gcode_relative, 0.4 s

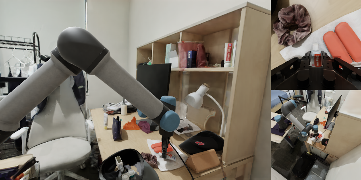R 718 -36 29, -1 0 -100, 78 62 0, 27. Camera 223 -483 451, 55 83 -14, 84 -55 3

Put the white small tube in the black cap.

G91 G1 X-0.1 Y0.3 Z20.4 A0.0 B0.0 C0.0 S0.0
